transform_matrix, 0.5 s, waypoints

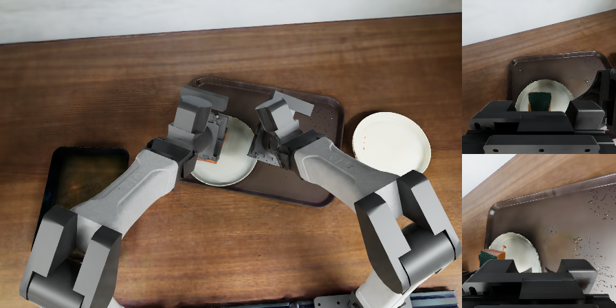R 364 -63 35, 52 17 -84, -26 -90 -35, 27. L 384 48 71, 59 -29 -75, -40 -91 4, 36. Camera 37 10 884, 36 -1 -93, -8 -100 -2
right matrix: 0.816 -0.257 0.518 0.364 -0.395 -0.902 0.173 -0.063 0.423 -0.346 -0.837 0.035; gripper: 0.027
left matrix: 0.695 -0.404 0.594 0.384 -0.280 -0.914 -0.294 0.048 0.662 0.038 -0.749 0.071; gripper: 0.036

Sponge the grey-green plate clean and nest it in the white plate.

right matrix: 0.814 -0.258 0.520 0.362 -0.396 -0.902 0.172 -0.065 0.425 -0.346 -0.837 0.032; gripper: 0.000
left matrix: 0.695 -0.406 0.593 0.384 -0.282 -0.913 -0.295 0.051 0.662 0.038 -0.749 0.049; gripper: 0.000
